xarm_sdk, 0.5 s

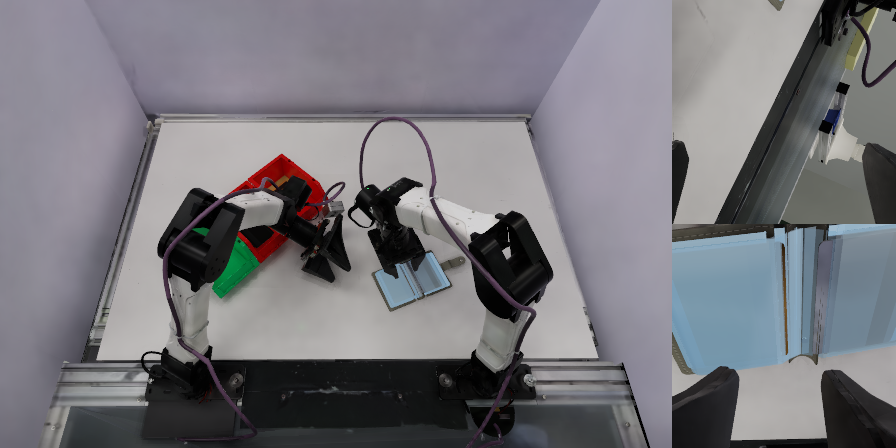R 239 -145 63, 6 -18 -98, 33 -93 19, 38. L 235 4 62, -36 -84 -41, -8 -42 91, 84. Camera -166 12 948, 51 0 -86, 0 -100 0
right.set_servo_cartesian([238.6, -145.1, 63.4, 169.3, 0.1, 19.5])
right.set_gripper_position(374)
left.set_servo_cartesian([234.6, 4.0, 61.6, 114.6, 4.8, -21.1])
left.set_gripper_position(835)

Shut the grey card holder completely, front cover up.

right.set_servo_cartesian([245.9, -178.5, 70.1, 172.8, -1.5, -6.9])
right.set_gripper_position(396)
left.set_servo_cartesian([236.9, -36.2, 77.6, 117.5, 1.8, 2.8])
left.set_gripper_position(847)
